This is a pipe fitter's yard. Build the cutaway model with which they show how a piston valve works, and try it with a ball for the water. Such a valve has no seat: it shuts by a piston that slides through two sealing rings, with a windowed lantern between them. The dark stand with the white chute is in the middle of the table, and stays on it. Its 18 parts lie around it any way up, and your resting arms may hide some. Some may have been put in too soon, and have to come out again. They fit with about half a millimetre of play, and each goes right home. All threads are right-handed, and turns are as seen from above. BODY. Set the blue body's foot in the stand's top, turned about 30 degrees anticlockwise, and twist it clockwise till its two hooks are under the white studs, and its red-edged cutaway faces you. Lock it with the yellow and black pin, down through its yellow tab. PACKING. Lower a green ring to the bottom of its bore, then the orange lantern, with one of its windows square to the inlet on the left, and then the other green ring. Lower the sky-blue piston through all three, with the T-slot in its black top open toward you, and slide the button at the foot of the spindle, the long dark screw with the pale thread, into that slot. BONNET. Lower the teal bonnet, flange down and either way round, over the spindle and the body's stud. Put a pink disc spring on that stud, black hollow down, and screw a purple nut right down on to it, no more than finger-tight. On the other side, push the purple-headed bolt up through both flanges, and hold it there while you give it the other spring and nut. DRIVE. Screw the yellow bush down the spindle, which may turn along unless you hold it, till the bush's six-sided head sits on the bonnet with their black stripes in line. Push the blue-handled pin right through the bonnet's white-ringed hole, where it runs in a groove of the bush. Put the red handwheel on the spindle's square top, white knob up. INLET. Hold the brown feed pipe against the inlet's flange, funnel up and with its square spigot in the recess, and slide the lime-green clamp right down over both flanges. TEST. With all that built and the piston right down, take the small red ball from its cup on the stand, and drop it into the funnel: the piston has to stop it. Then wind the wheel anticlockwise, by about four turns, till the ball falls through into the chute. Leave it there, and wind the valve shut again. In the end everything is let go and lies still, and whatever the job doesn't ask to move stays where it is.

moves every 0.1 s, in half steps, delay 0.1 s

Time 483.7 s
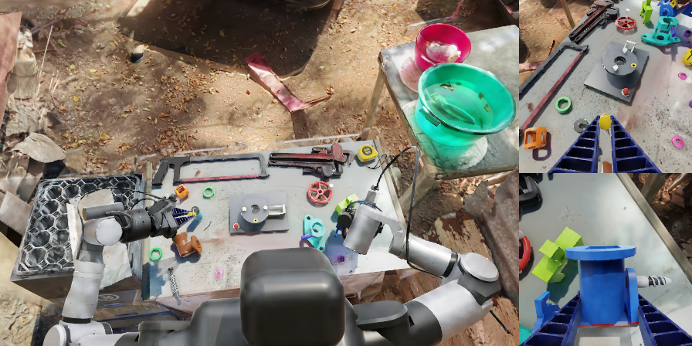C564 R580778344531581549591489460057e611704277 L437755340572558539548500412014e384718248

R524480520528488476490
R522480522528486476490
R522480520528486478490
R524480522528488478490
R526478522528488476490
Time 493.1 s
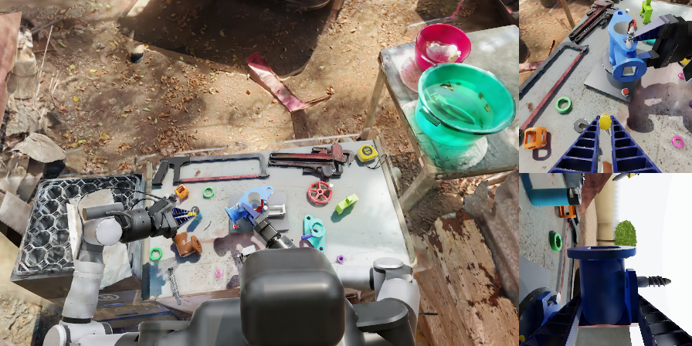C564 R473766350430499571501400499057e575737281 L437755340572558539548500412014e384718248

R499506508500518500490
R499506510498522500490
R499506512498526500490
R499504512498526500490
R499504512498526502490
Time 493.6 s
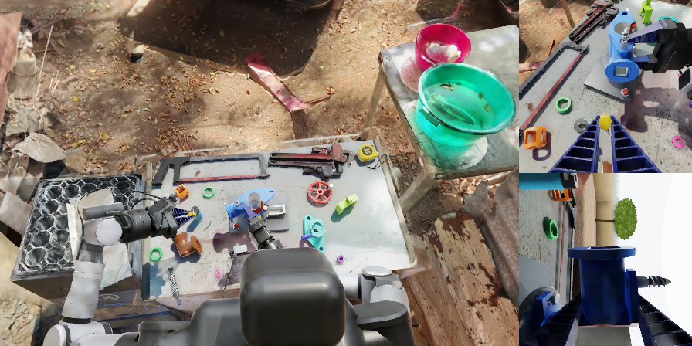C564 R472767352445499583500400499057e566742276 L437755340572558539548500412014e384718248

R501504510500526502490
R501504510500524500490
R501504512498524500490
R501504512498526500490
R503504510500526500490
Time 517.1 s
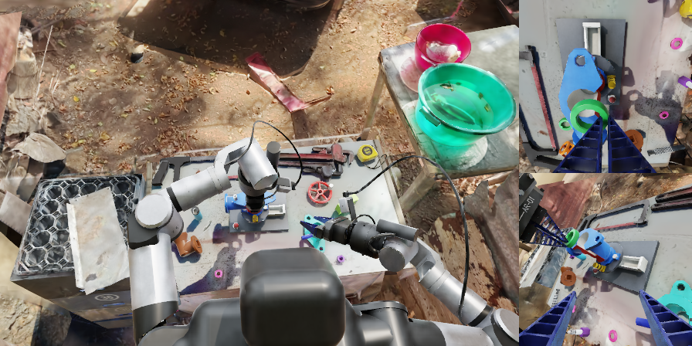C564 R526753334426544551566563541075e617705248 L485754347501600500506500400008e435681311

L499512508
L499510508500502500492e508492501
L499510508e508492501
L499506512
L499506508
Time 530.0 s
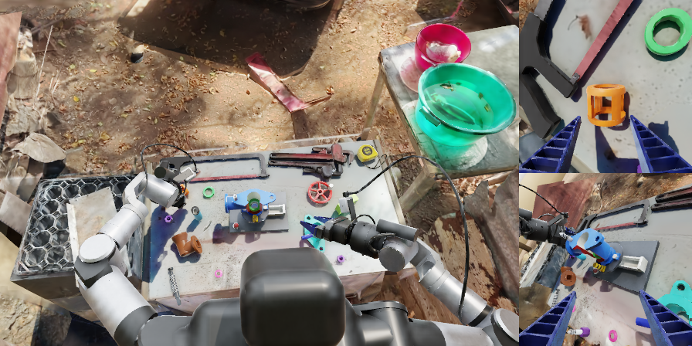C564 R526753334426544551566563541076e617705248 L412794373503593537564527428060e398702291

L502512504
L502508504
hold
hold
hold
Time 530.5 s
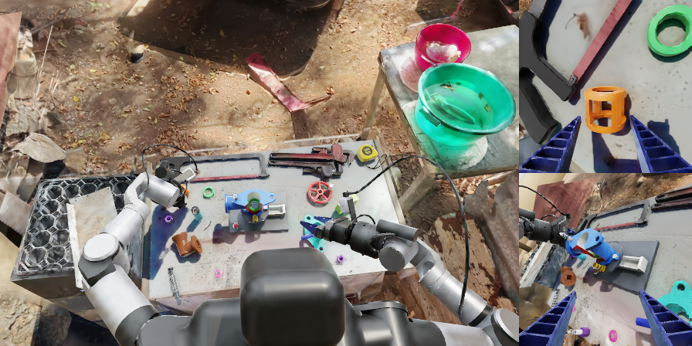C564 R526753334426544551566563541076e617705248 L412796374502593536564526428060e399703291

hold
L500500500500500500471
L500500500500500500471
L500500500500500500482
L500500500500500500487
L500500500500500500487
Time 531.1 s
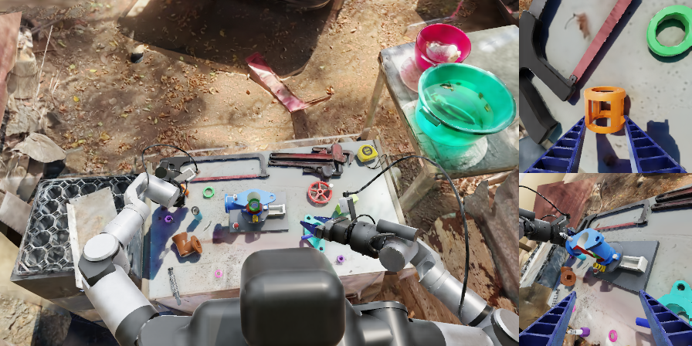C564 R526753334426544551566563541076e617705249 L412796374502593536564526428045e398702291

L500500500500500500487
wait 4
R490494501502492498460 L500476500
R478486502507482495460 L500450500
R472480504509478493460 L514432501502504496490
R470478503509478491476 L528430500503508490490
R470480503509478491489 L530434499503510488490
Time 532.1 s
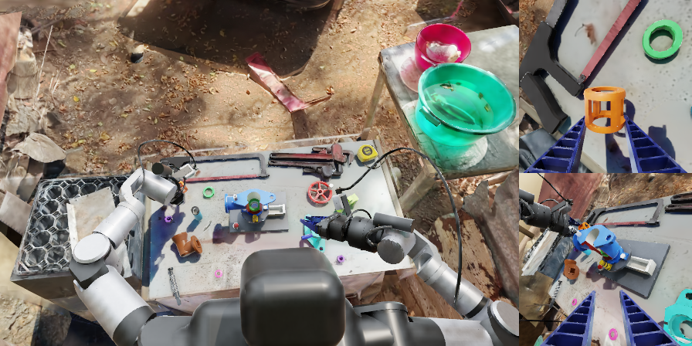C564 R521750334422546542562558553022e617705255 L415785373506593537563524427045e395697290

R470480503509476491500 L534434499503510486490
R470480501507476493500 L541436496503512484490
R470478503509478493500 L542434498504512482490
R482486502507486495500 L524460498503508490490
R480486502505486494500 L524460500503508490490
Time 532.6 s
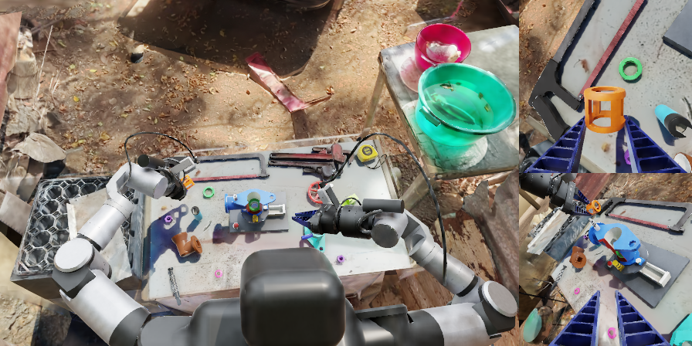C564 R514745334418549530554549568019e614706266 L423771373521590538560519422045e391691287

R474484502507480493500 L537448495503512486490
R468478503509476493500 L540434498503512484490
R482488502505486494500 L524460498501508490490e495502493
R482486504505486494500 L524458498503506490490e495504493
R476484502507480493500 L535452491501510484490
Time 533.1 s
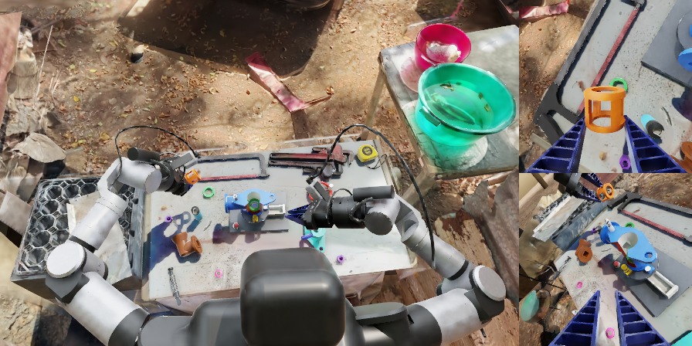C564 R508742334417553519546543578019e611706276 L431759372534586537555513417045e389689285

R468476503509478493500 L543436494504514482490
R480486502505488494500 L522462496503506490490
R480486502507486495500 L527468488503506488490
R474484500507478493500e468504543 L544462474504512482490
R468478503509476493500 L549456470504514480490
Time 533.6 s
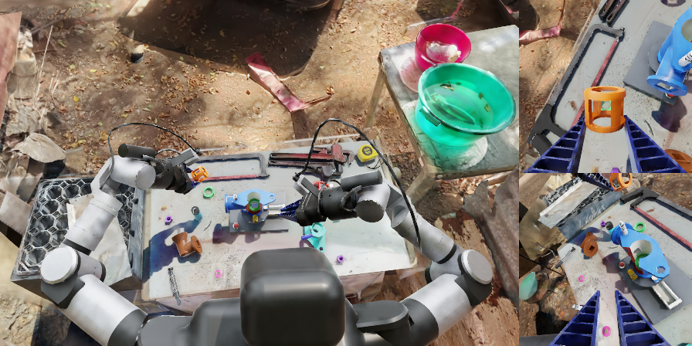C564 R502737334418557508534535587019e605705286 L441748368550579535548508413045e387689283

R470478503509478493500 L550472462504514482490
R470478503509478491500 L550486452504514482490
R470478503509476491500 L551494444504514482490
R482486502505486494500 L529496466503508490490
R482486502505486494500 L529498466501508490490e492522479
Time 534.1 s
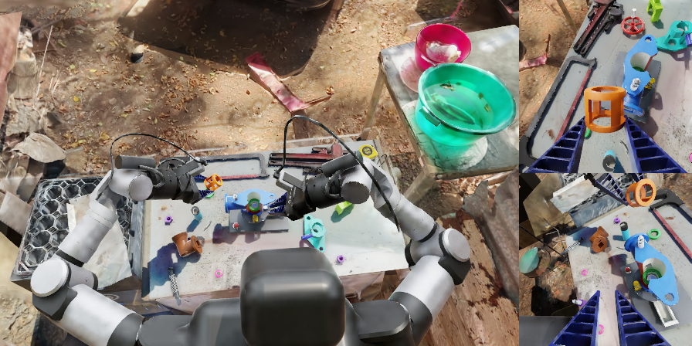C564 R495732335422562498519527594019e595703298 L453744358565570530539504408045e383691277

R476484500507480493500 L540496455503510484490e490530473
R468478503509478493500 L551500440504514482490
R482488502505486494500 L531500465501508490490
R482488502505486494500 L527498466501506490490
R478488500505484494500 L534496461503508488490
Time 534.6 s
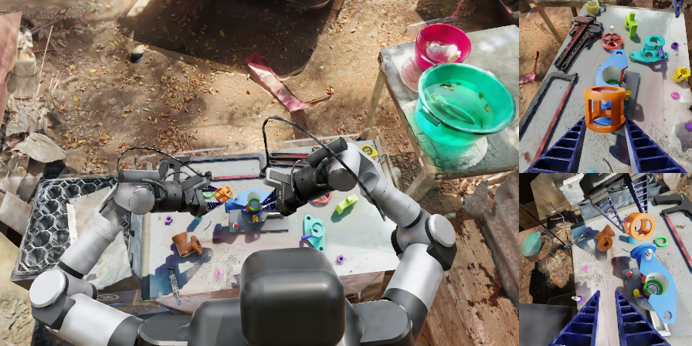C564 R489729335427567489505521598019e587699305 L462743348575561527532502405045e382696272

R476484500507484495500 L534500457501510488490e498534478
R482488502505488494500 L527498468501508490490e502536482
R488492503502492496500 L520500478501506492490
R488502501502494498500 L516500481503504494490
R486510497 L516498481502504496490
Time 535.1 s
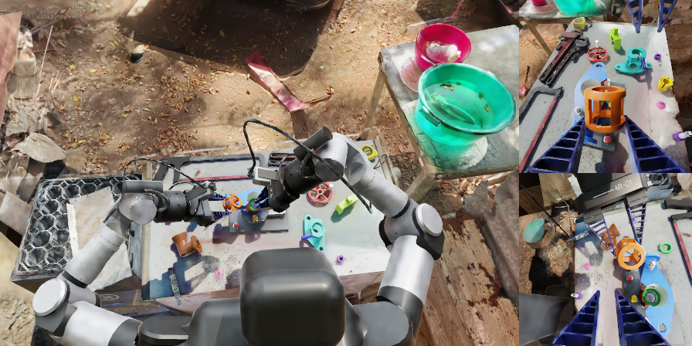C564 R485727335430570484496518598019e580697310 L468743341581554523527500404045e382702268

R486512497 L514498483500504496490
R488508499 L511498487e507528493
R488508497500498498500 L509500489500502496490e509534491
R490508497 L509496489
R490506499 L507498491500502498490
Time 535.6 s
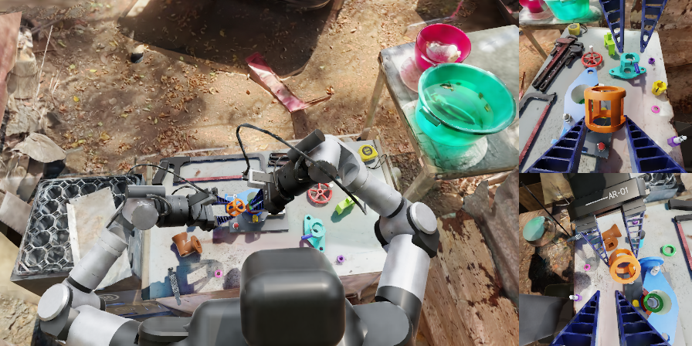C564 R482729334431571483494518598019e578698310 L471743338583551521525500403045e382706266

R492506501 L509498489502504498490
R492504501 L507498493e508522495
L504498496e507520495
hold
hold
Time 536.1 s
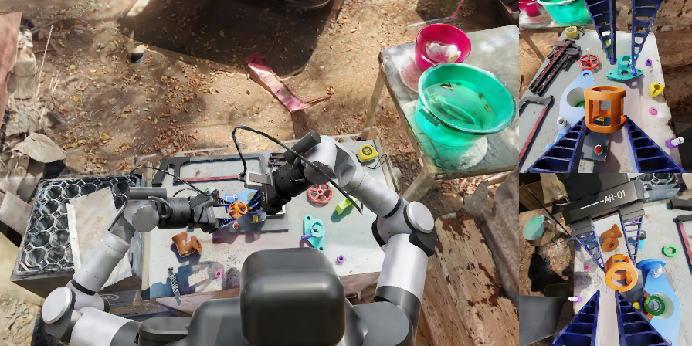C564 R480730334431571483494518598019e576698311 L472743337584550520523500403045e383709265

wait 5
R490510497
R484516497
R482518494
R490512497
R494510497
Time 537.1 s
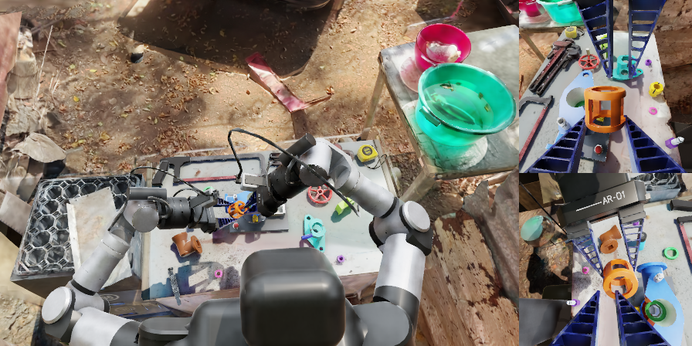C564 R477733334431571484494517598019e575699311 L472743336584550520523500403045e383709265

R494510497
R492512497500500500500
R492512497
R492510495
R492510495
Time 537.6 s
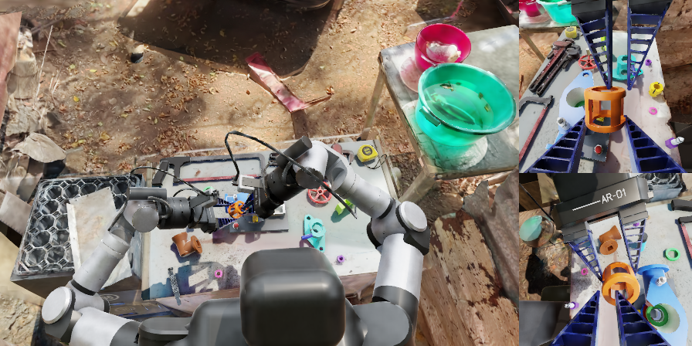C564 R475735333431571484495517598019e574700311 L472743336584550520523500403045e383709265

R494508497
R498506498
hold
hold
hold
R500502498500500500481
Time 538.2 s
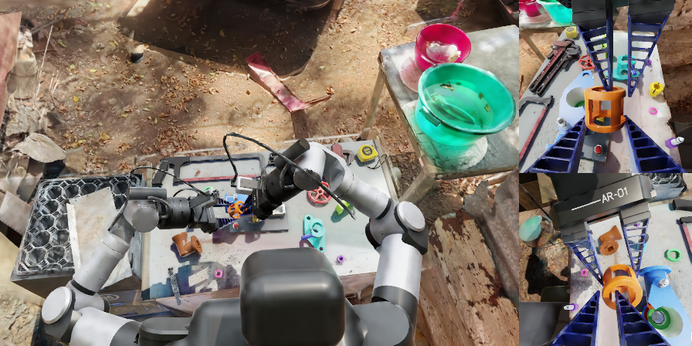C564 R474736333431571484495517598019e573701311 L472743336584550520523500403045e383709265

R500500498500500500481
R502500500500502500493
R502500502500502500493
R502500502502500500493
hold
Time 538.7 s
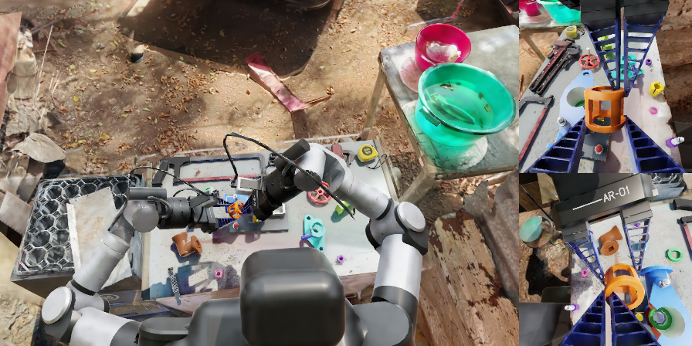C564 R474736333431571484495517598008e573701311 L472743337584550520523501403045e383709265

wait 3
L500500500500500498514
L500500500500500498512
L500500500500500500508
R496498496
R496498496
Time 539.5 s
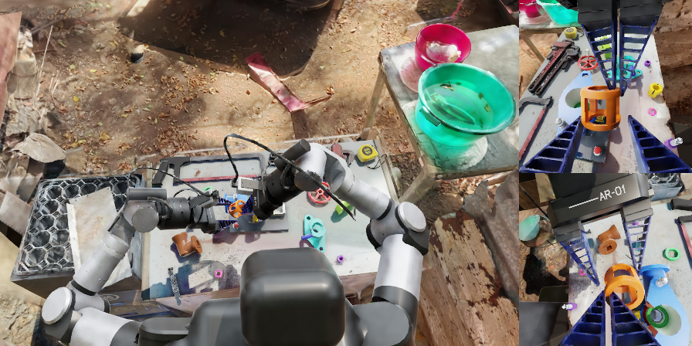C564 R475736333431571485495516599008e573701311 L473743336584550520523500403056e383709265

R498498498
R498500498
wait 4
L480490496
L463478491
R502502504501500494493 L447472491
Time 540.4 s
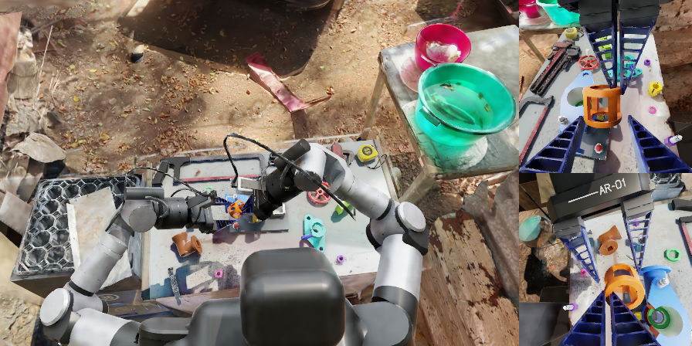C564 R474736333431571485495516599008e573700312 L469741336584550520523501403056e382708263

R505506508503500486493 L439470491498498500500e491500471
R505506510503498486493 L442476495e496510474
R509508515504498482493 L441486509498490502500
R512512519506498476493 L434496518497488506500
R510510519508498477493 L434502520495488508500e501506494
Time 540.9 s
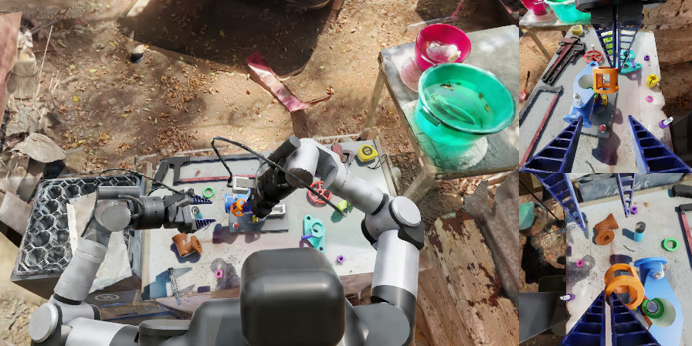C564 R476738336442581486496514599008e568696314 L453735336582552523527501404056e380706258

R510512519506498476493 L436510522495486508500e506518497
R512512521506498474493 L435514526497484506500
R510510521506498476493 L438516523497486506500
R512510521506498476493 L448536518495488508500
R514512521508498473493 L456556516495486508500e512530495
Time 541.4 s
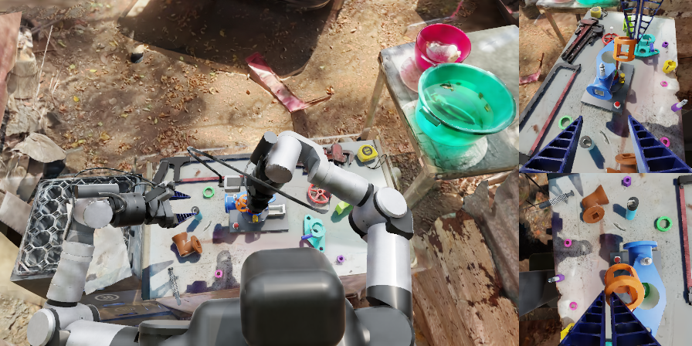C564 R479742341461591490496510599008e557689317 L438739341575559531537501407056e380707257

R512510519508498477493 L467558511495488506500e515540493
R512512523506498472493 L497544512498492502500
R516514527507500468493 L515536515
R509508517506500478493 L517524508
R512508519506498478493e460468496 L508510505
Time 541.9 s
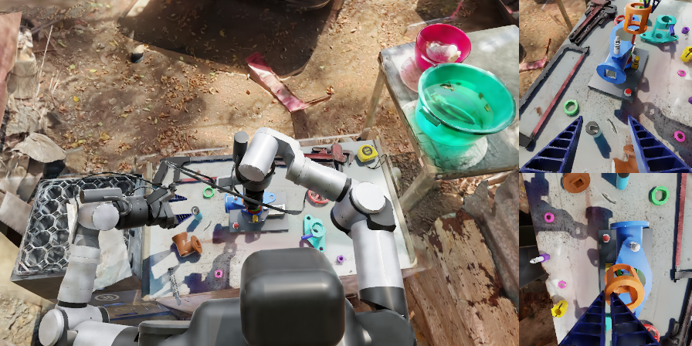C564 R481745346483598495497504600008e544683317 L436750344571562534542501409056e383713257

R516510522508498475493e451464492 L502504502e510516503
R512508521508500479493 Le512518503
R507510513503500488493
R505512507503500494493
R506512505502500496493
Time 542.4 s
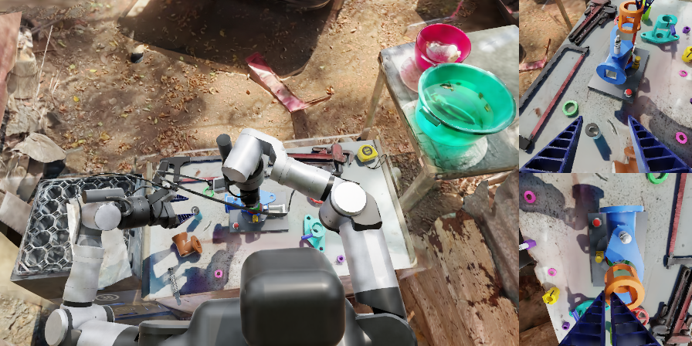C564 R484748349497600499496501600008e536678316 L437751345571562534543501409056e384715257

R502512502500500496493e490488497
R502512502e488486497
R505508508502500496493 Le510514503
R504508504 Le510516503
R500504502
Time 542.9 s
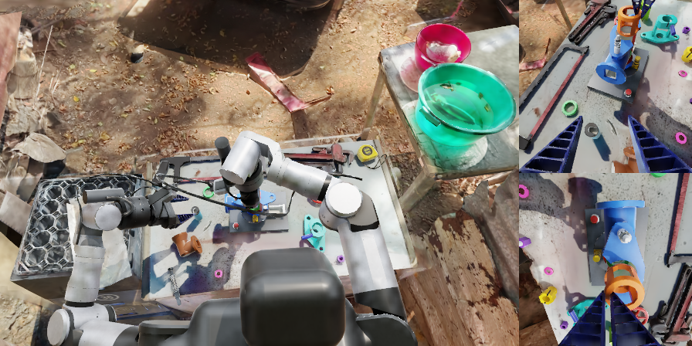C564 R484751350499600500496500600008e535678315 L437751345571561534543500410056e385716257

hold
hold
hold
R502502502500500498493
R500504500498502498493
R500504498
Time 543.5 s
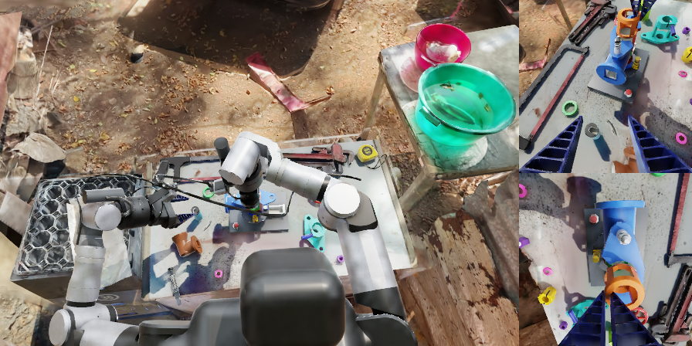C564 R484751350500600499496501600008e534678315 L437751345571562534543501410056e385717258

R500504500
R500508500
R500512500
R502514498e502492500
R500510498e502488500
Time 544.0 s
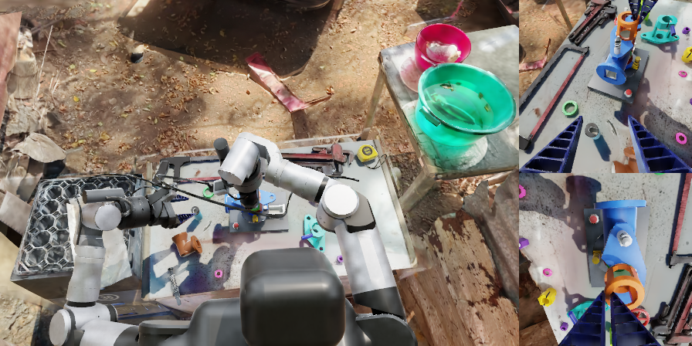C564 R484754350500600499497501600008e533679315 L437751345571562534543501410056e385717258

R502506500
R500508500
R500512500
R500510500
R500510500
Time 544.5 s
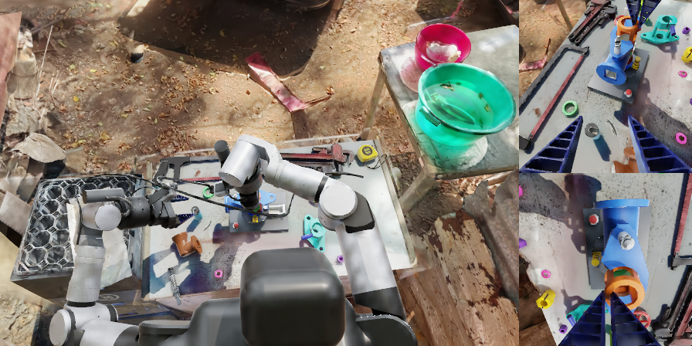C564 R484756350500600499497501600008e533678315 L437751345571562534543501410056e385717258

R500510500
R502512500
R500510500
R500510498
R500510500
